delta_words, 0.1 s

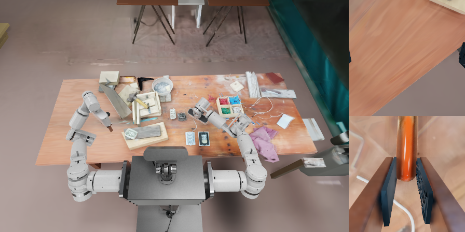R 221 1296 724, 22 93 30, 82 0 -57, 16. L -451 1109 571, 2 100 -6, 75 -6 -66, 94. Camera 1336, 1 86 51, 100 -1 0

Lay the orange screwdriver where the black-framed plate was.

R down 8 tipaway 0 close 16
